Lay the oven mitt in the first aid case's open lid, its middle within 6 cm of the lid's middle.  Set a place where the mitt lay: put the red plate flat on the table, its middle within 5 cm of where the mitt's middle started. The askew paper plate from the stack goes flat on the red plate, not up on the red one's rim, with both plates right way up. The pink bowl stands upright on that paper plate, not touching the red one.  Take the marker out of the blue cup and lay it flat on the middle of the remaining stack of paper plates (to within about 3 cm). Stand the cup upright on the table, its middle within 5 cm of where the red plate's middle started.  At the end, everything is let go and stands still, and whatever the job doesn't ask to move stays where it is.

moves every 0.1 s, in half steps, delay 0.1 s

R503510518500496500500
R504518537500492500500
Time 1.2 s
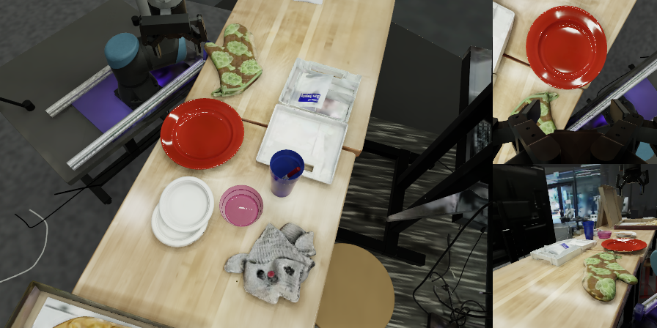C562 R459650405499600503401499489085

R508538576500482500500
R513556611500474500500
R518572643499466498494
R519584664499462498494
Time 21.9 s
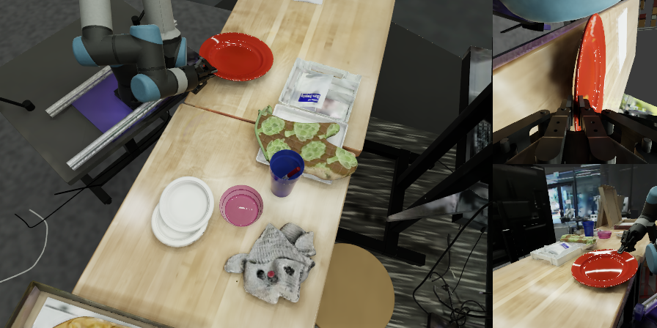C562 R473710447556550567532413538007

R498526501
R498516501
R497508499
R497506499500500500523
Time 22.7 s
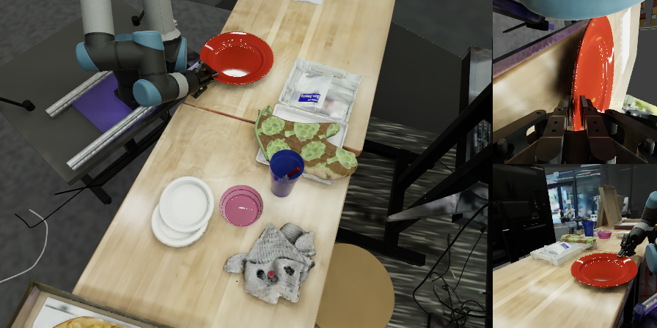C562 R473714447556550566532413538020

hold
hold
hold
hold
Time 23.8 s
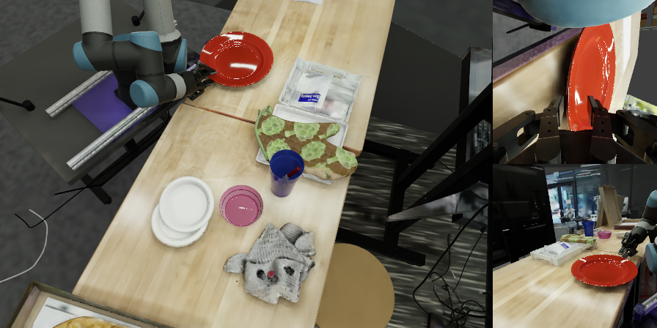C562 R471713444556550566532413538031

R473406382458496529500
R486420355434494545500
R499434337419494555500
R507446325408492562500
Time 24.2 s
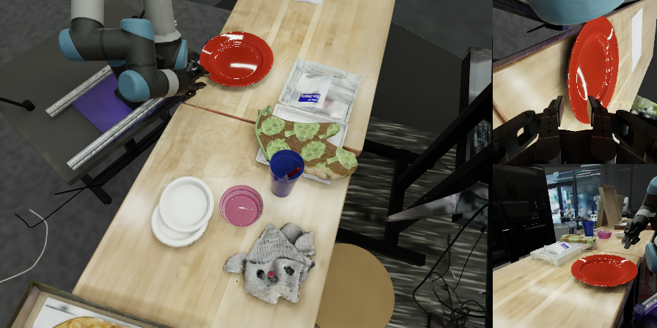C562 R467703432548564559540423550031

R512450317403492564500
R517452313398494564500
R518452310398494564500
R520452310396494564500
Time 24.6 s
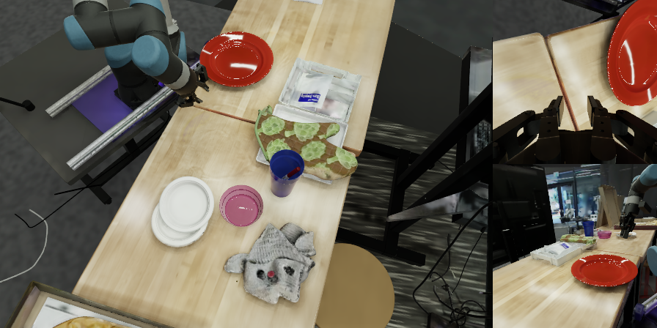C562 R467699411524592530553461576031

R520452310396494564500
R520450310396492564500
R520450310396492564500
R521448311397492566500
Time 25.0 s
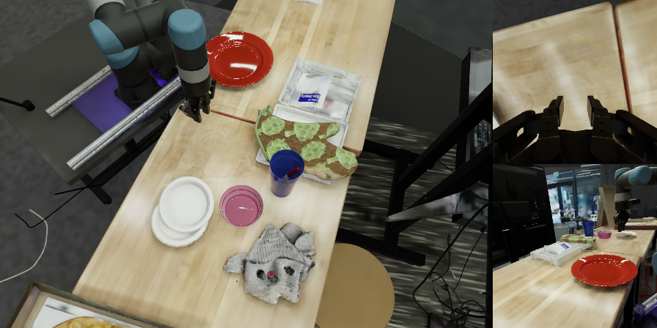C562 R469694389497599489554511584031

R521448313399492565500
R517474324406494561500
R512500334414494555500
R506524373436496540500
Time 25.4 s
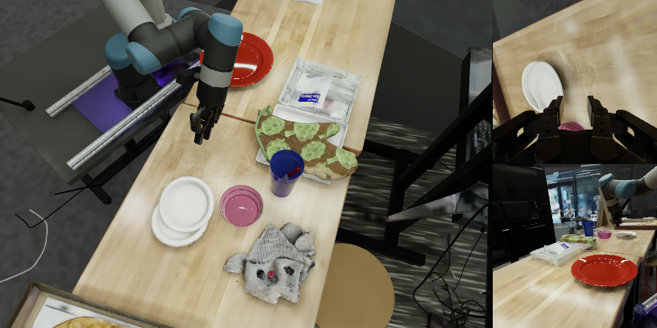C562 R471689366472582449541558571031

R499544410457498528500
R497540448476500516500
R495530472488500509500
R497520486495500504500
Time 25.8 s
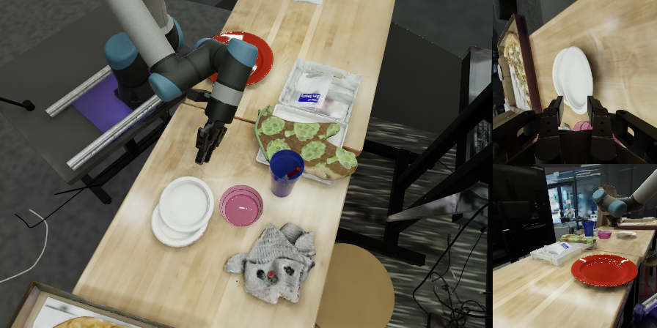C562 R471693353463565433531576557031

R497512493
R498506494
R497504497
R497502497
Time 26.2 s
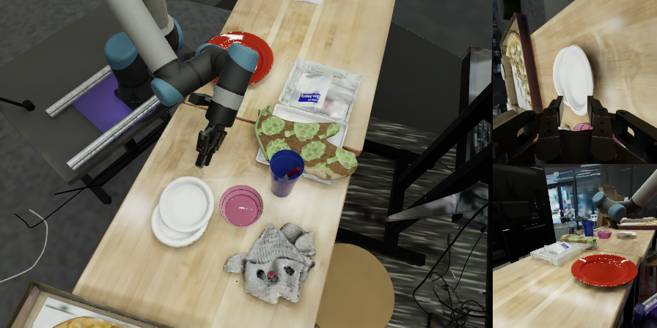C562 R471694352463563432530577556031

hold
hold
hold
hold
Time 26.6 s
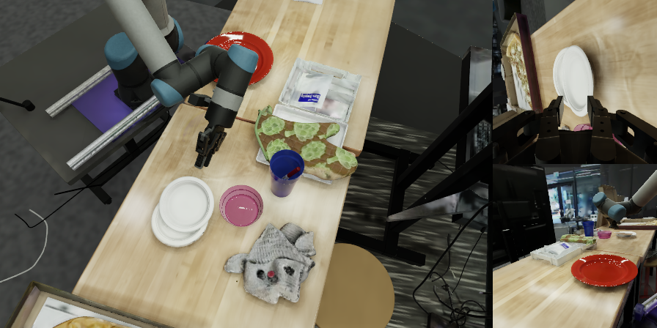C562 R471695352463563432530578555031

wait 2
R499520496
R494540491
R492562484
R487578477
R485576472
R481570467
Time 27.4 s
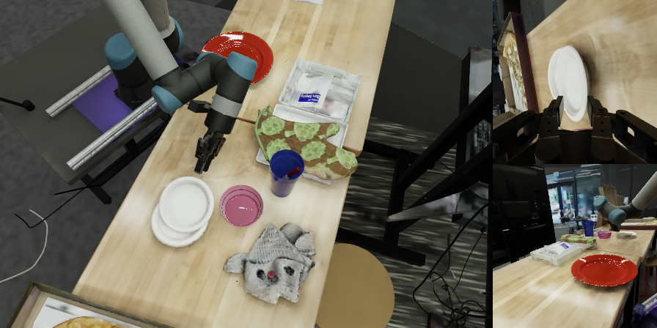C562 R470701350462563432530578555031

R479558463
R479548463
R485534472
R490522480
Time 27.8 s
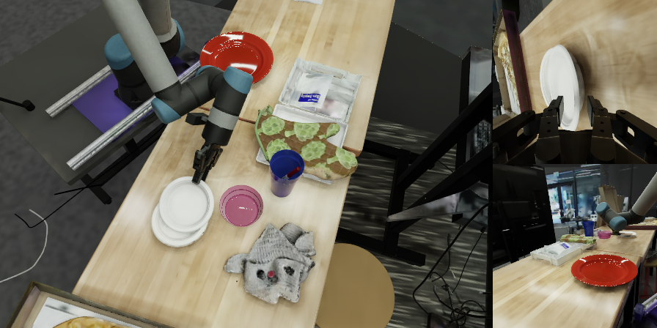C562 R467708346462563432530578555031

R496512489
R498506494
R499504498498500501470
R500502500498500501470
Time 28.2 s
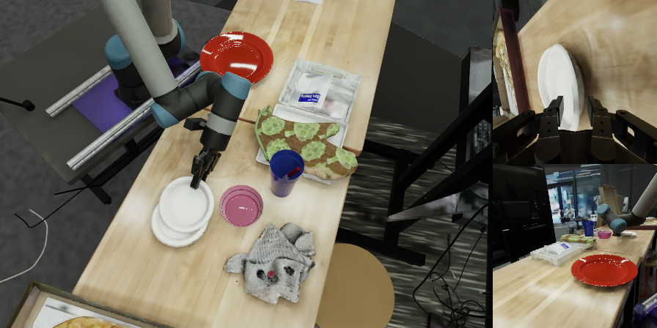C562 R466710344462563432530578555031

R501500502498500501470
hold
R501498504500500500479
R503498503500500500492
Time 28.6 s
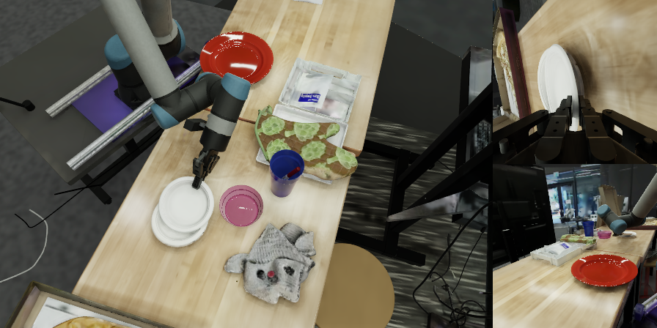C562 R466711344462563432530578555008

R503498501500500500493
R501498502500500500493
hold
hold
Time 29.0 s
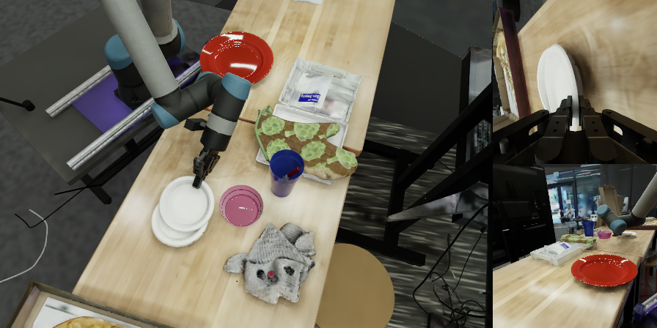C562 R466711344462563432530578555008

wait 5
R494478502
R487458505
R493442548500498500493
R498434589500496500493
R515446636500492500493
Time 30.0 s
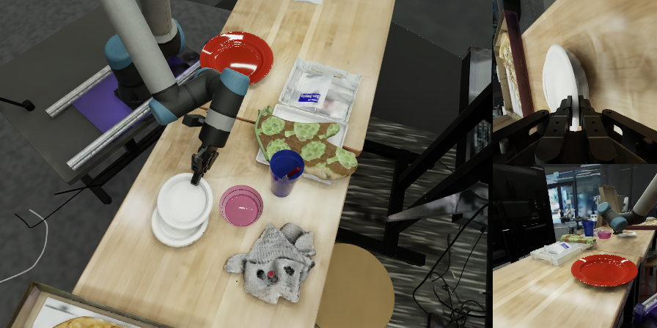C562 R465706346462563432530578555008

R527460672500490500493
R535474695500488500493
R540482708500488500493
R543486713500488500493
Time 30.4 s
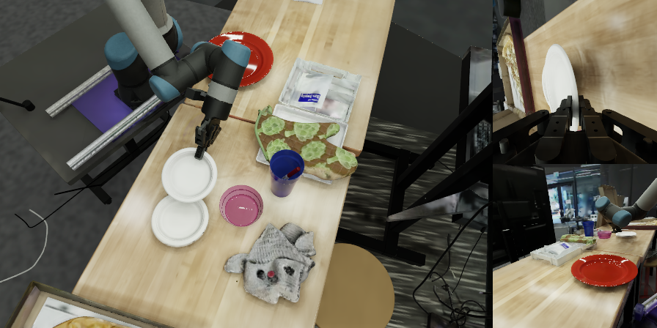C562 R468701365465563430528578556008

R544488717498488501493
R544488717498488501493
R544488717498488501493
R544488717498488501493
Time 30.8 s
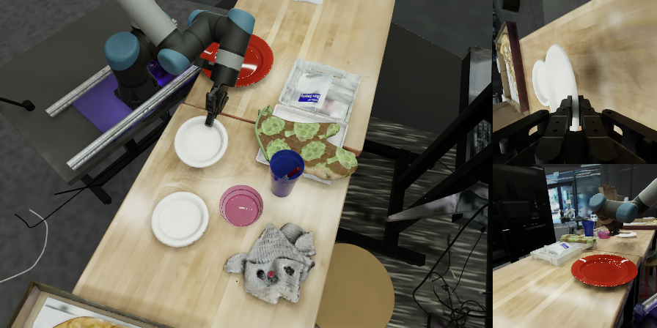C562 R474699391469563429525578557008

R546486716498488501493
R546484716498488501493
R546482716498488501493
R547482718498488501493
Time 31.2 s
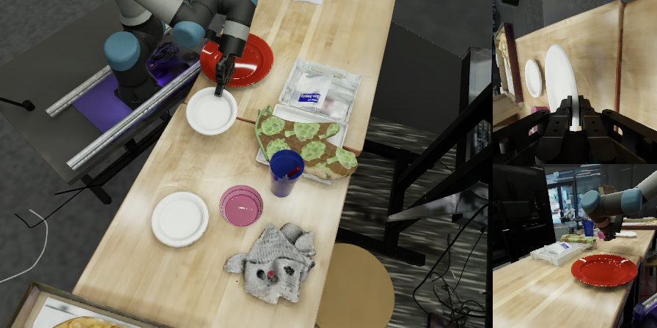C562 R480698417472562427522578558008

R547484718498488501493
R547484720498488501493
R547486720498488501493
R547486720500488500493
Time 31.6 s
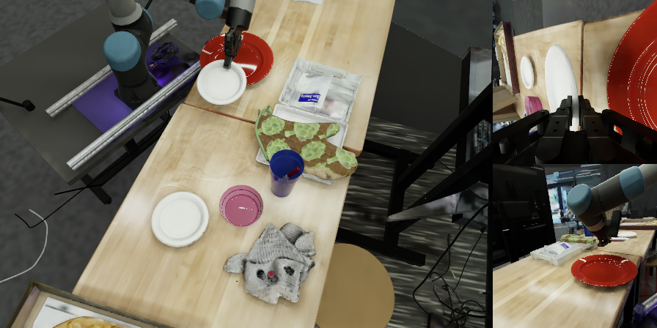C562 R486696443476562425519579559008

R547486720500488500493
R545514702500490500493
R539542682500490500493
R528562633498494501493
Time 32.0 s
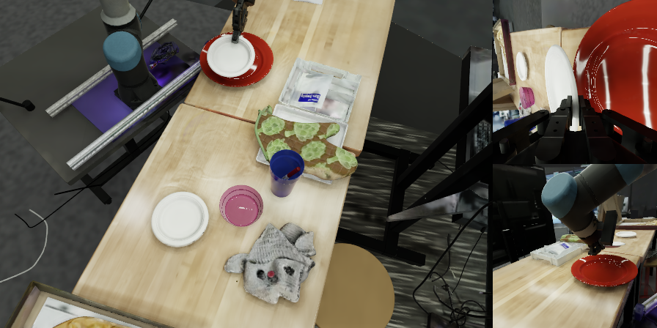C562 R492695468479562424516579560008

R518574590
R512560551
R506542528
R505524513
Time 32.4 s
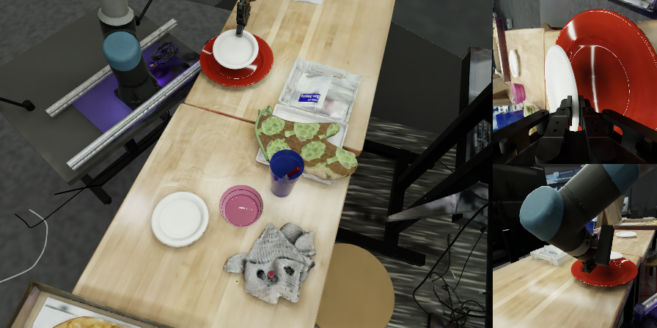C562 R494702481481561423515579560008

R503514507
R501508504
R501506502
hold
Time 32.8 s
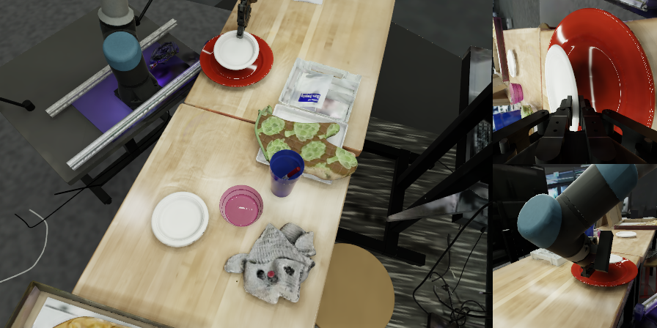C562 R495705482481561423515579559008

hold
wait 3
R500508500502500499493
R501518502
R501528502503500497493
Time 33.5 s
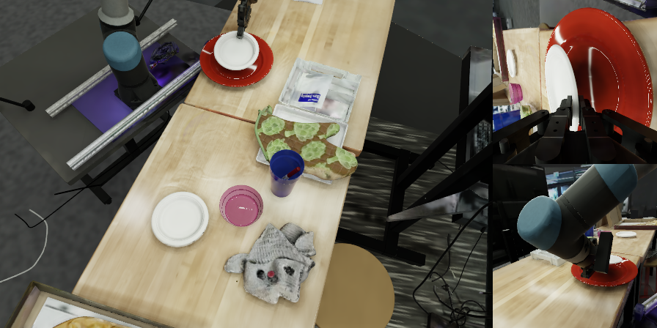C562 R495705482481561423515579560008

R501536502
R501538502505500496493
R501540502505500496493
R501528502503500497514
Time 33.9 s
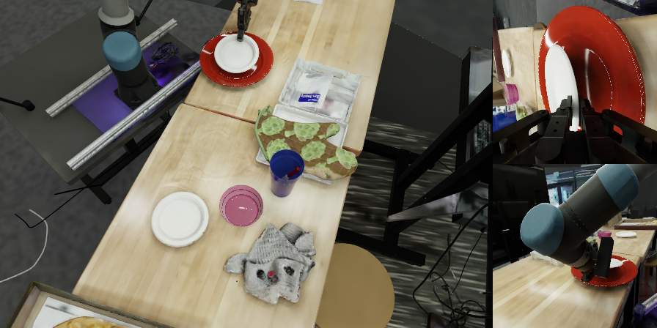C562 R495709483482563424516578561008

R502518499501500497505
R501508497501500497517
R500502496500500500517
R500500496500500500513
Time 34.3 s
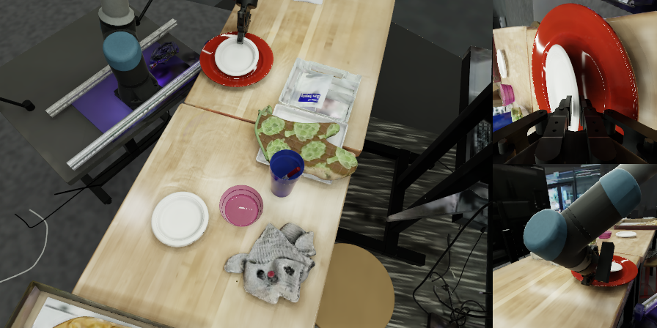C562 R495712483483564425517577561013

R500498496500502500508
R501498497500502500506
hold
hold
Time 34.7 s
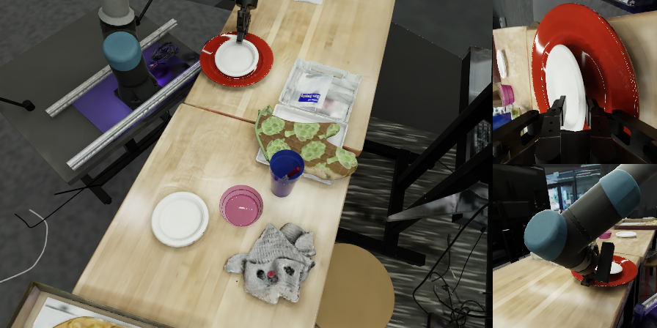C562 R495712483482564425517577561024

hold
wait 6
R503494514
R507486529
R511478545
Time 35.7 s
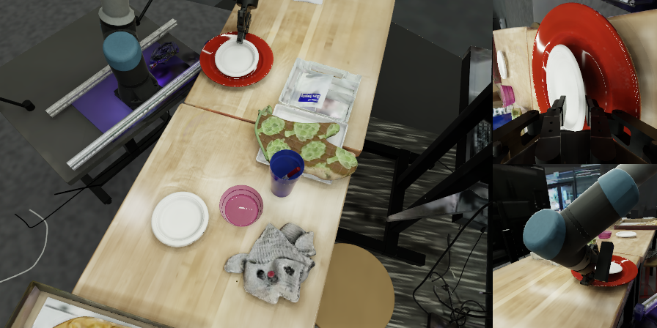C562 R495711483482564425517577561024

R514472557
R515440565
R516410573
R511402513506492500500
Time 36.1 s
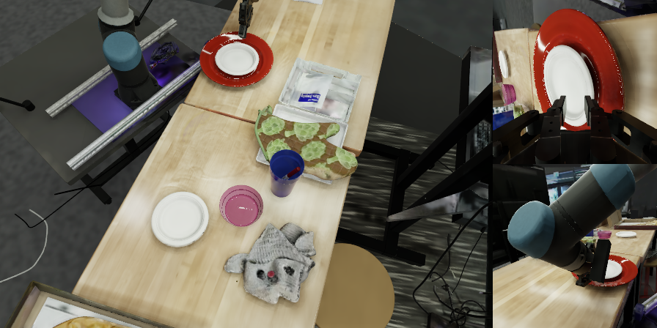C562 R497707489482564425517577561024

R507404452513488501500
R499428382520482501500
R495452332522480500500
R490470300524478501500
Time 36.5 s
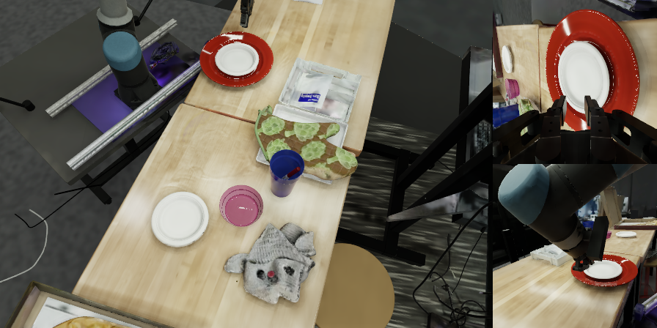C562 R498697486484567427514574566024

R486482284524476501500
R483488277524476501500
R482492273524476501500
R482492273524476501506
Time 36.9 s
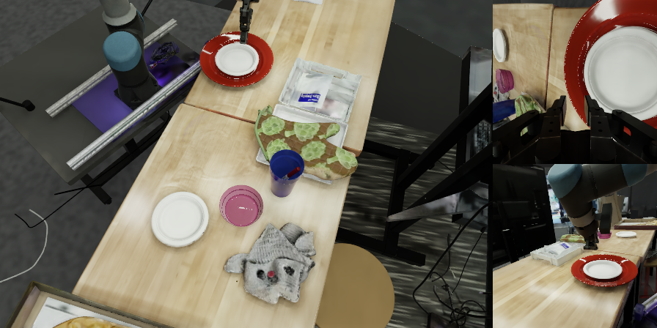C562 R498694461490575434507567574024

R481494271525476499506
R482494273525476499507
R482494273525476499507
R482494273523476499500
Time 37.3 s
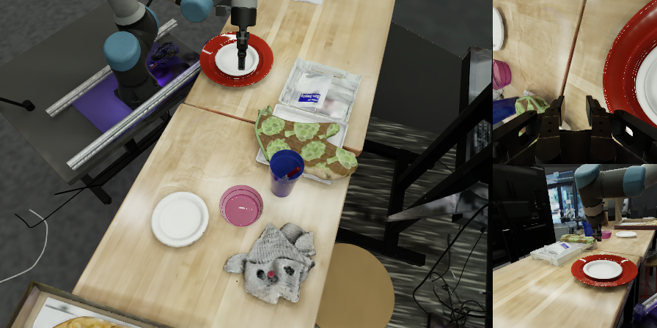C562 R496693433496582443500558582029

R482492273524474501500
R482492273524474501500
R482492273524474501500
R483492270526476501500
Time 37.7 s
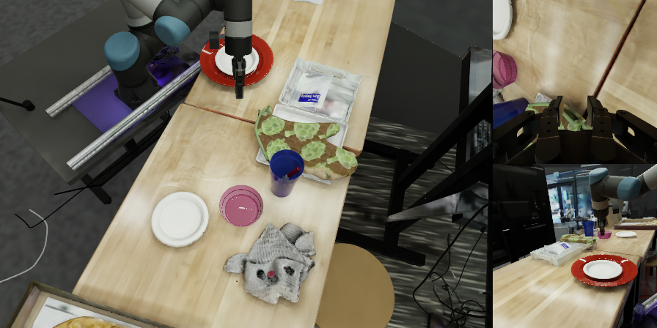C562 R495693406501588452491548587031

R485492270526476501500
R485492270525476499500
R485492270525476499500
R486504278523478499505
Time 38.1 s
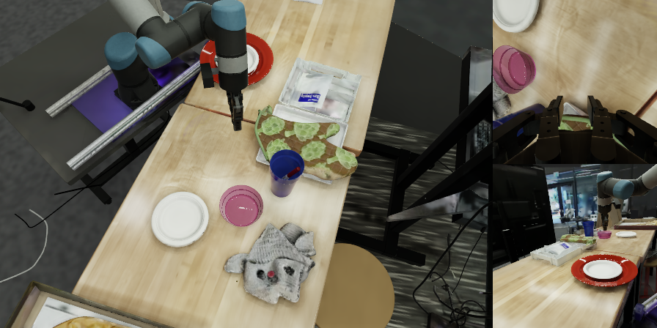C562 R493692378505592462482538591031

R488518288522478500505
R490536332517484500505
R494550376511488502505
R497542422507494502500
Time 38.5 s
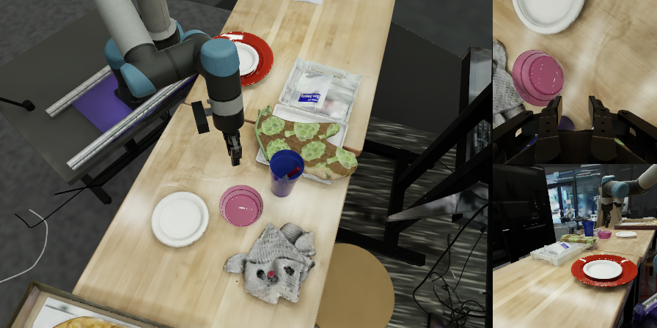C562 R492693354508595471474530592035

R498532456
R500518478
R500508489
R500504496
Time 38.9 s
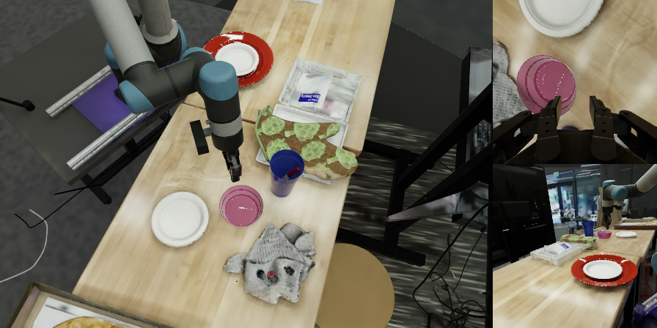C562 R492698346508596474472527592036

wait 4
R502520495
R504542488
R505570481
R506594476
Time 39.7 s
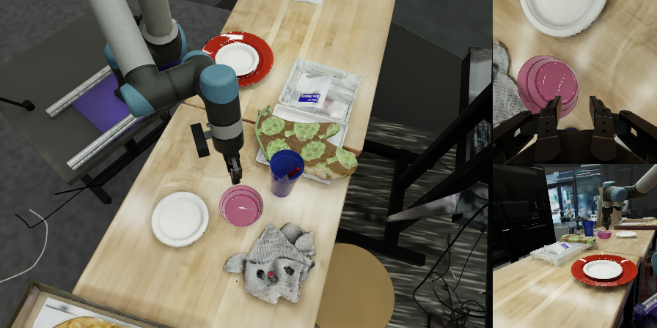C562 R492700345508596473472528592036

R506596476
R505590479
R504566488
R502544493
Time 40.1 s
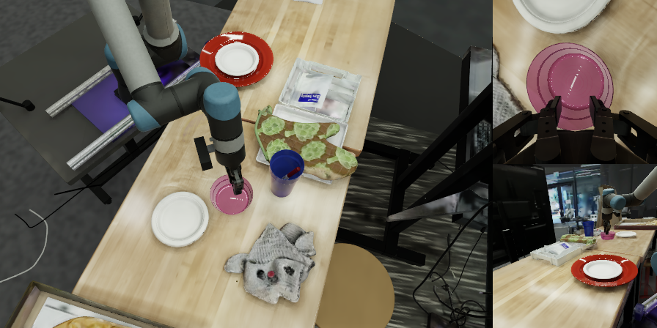C562 R493710342508596473472528592036

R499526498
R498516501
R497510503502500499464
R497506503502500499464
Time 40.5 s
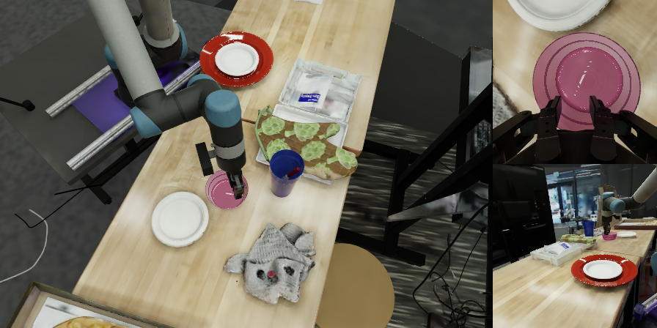C562 R493714341508596473472528592036

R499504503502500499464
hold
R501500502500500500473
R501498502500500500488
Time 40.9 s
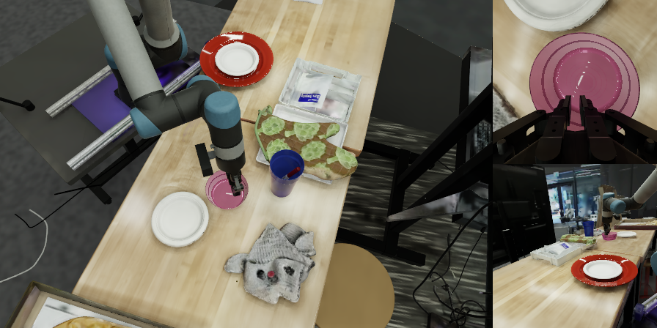C562 R493715341508596474472527592007

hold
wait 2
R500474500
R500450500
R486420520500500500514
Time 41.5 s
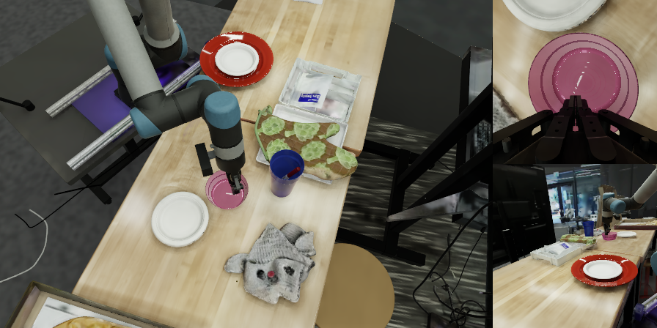C562 R493714342508596474472527592001

R473396541498500501510
R452404570498500501527
R437420591498500501527
R436442594498500501528
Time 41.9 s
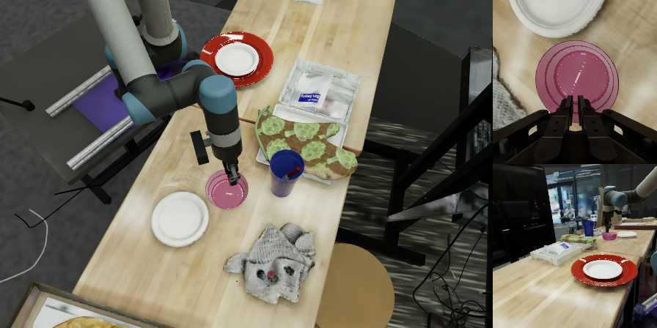C562 R490704346508596474472527592011

R438462589500500500523
R456476562500500500517
R470486540499500498508
R483492522
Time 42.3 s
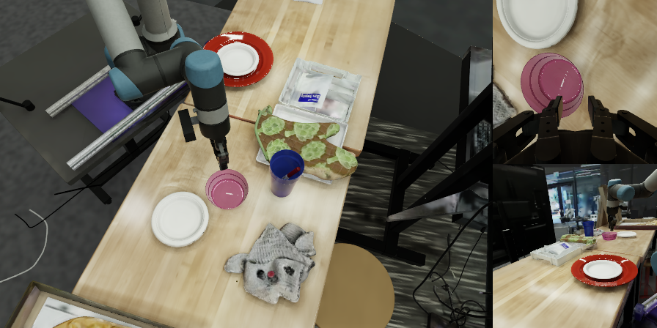C562 R483699356508596474472527592035

R491496510
R495498504
hold
hold
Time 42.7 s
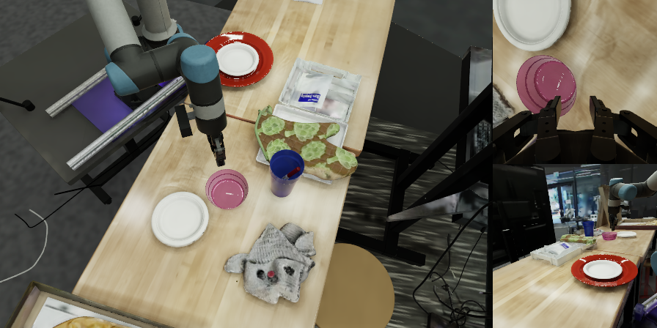C562 R482698359508596474472527592036

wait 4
R504522494
R506544487
R507572480
R509594473
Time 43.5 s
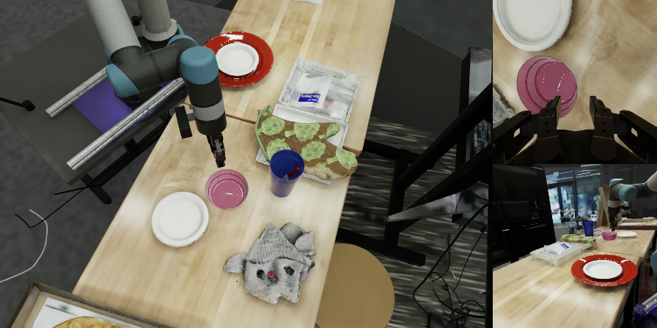C562 R482700358509596473472528592036

R507594474
R508590476
R504566483
R503544490
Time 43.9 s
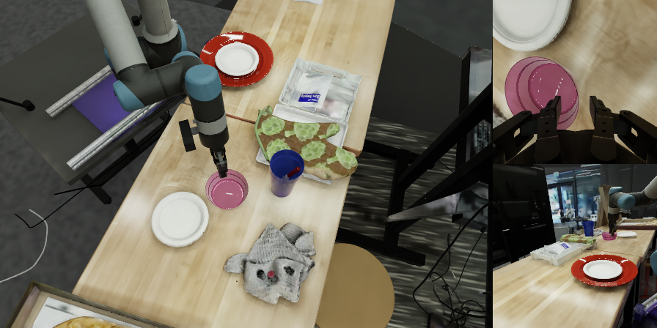C562 R483710355509596473472528592036

R500526496
R502514499
R500510500501500502464
R500506500501500502464
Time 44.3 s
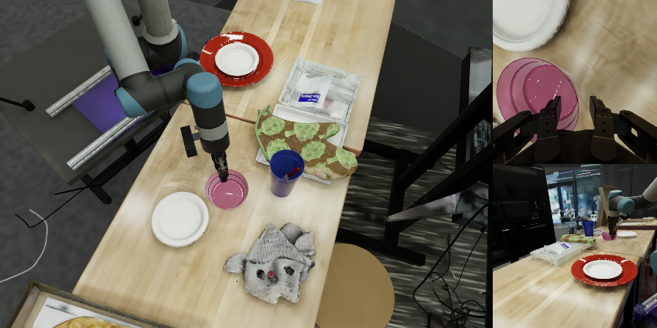C562 R483714354509596473472528592036

R500504500501500502464
hold
R501498502500500500473
R501496502500500500487
